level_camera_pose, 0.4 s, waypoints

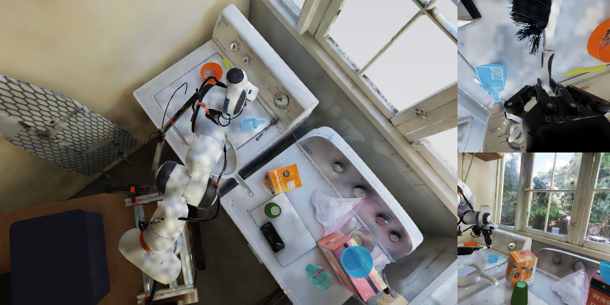R 69 1261 542, 12 98 16, -31 -12 94, 26. Camera 1345, 1 98 20, 100 -1 0
R517815385512598516469488594026

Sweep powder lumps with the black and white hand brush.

R513808380507598521469482593000
